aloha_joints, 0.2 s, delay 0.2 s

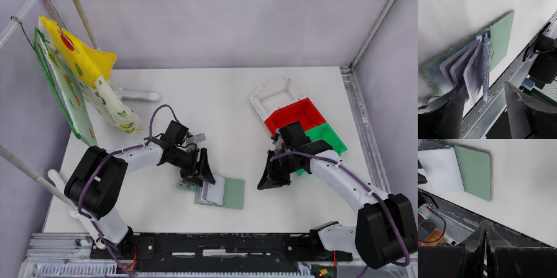R joints 21 76 46 -45 -29 33, 180 -132 89, 5 54 -84, -13 -83 -54, 0. L joints -29 99 50 -19 45 -30, 206 40 50, -11 -75 -66, -8 -65 75, 49. Camera -134 2 972, 48 3 -88, 1 -100 -3
[-0.499, 1.734, 0.872, -0.333, 0.781, -0.524, 0.58, 0.359, 1.318, 0.809, -0.784, -0.501, 0.572, 0.00]

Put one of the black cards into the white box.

[-0.510, 1.713, 0.910, -0.363, 0.781, -0.536, 0.59, 0.349, 1.290, 0.809, -0.807, -0.505, 0.545, 0.00]
